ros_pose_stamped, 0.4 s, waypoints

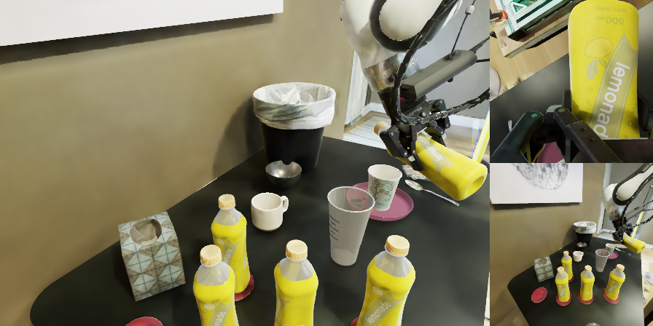R 322 -71 271, -49 -12 -87, 38 86 -33, 60. Camera 219 573 564, 61 -65 -46, -75 -66 -5
pose: {position: {x: 0.3223, y: -0.0712, z: 0.2708}, orientation: {x: -0.233, y: -0.937, z: 0.121, w: 0.229}}
gripper: {position: 0.0605}

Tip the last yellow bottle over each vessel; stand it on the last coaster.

pose: {position: {x: 0.3212, y: -0.0097, z: 0.2823}, orientation: {x: -0.172, y: -0.944, z: 0.133, w: 0.249}}
gripper: {position: 0.0209}
